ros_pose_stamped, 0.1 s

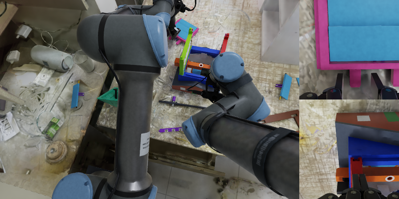R 515 -75 176, 42 -3 -91, 8 100 0, 2. L 818 176 33, 8 -5 -100, -50 -86 1, 34. Camera 91 7 885, 36 21 -91, 23 -96 -13
right_pose: {position: {x: 0.5151, y: -0.0749, z: 0.1758}, orientation: {x: 0.041, y: 0.975, z: -0.008, w: 0.218}}
right_gripper: {position: 0.0021}
left_pose: {position: {x: 0.8181, y: 0.1759, z: 0.0332}, orientation: {x: 0.964, y: -0.260, z: 0.046, w: 0.015}}
left_gripper: {position: 0.0338}

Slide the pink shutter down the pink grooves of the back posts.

right_pose: {position: {x: 0.5153, y: -0.0750, z: 0.1756}, orientation: {x: 0.041, y: 0.975, z: -0.008, w: 0.217}}
right_gripper: {position: 0.0019}
left_pose: {position: {x: 0.8196, y: 0.1774, z: 0.0294}, orientation: {x: 0.964, y: -0.260, z: 0.048, w: 0.015}}
left_gripper: {position: 0.0340}
